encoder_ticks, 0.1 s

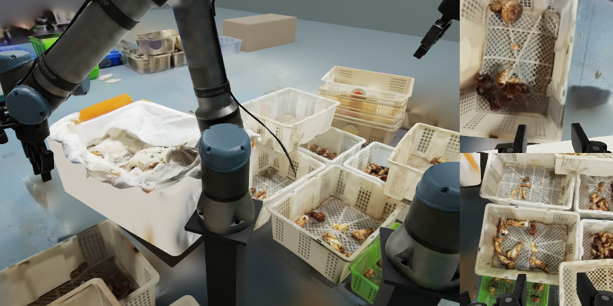R joints -81 -85 -98 -78 107 -59, 499 -206 752, 13 33 -93, 93 -36 0, 50. L joints 23 -101 -119 -46 93 -47, -82 735 483, -9 6 -99, 35 94 2, 46. Camera -580 16 979, 81 28 -52, 33 -94 0
1122,1078,938,1158,3271,1372,50,2305,895,689,1527,3108,1512,46

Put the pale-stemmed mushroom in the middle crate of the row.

1122,1078,938,1158,3271,1372,49,2247,974,689,1492,3105,1460,46
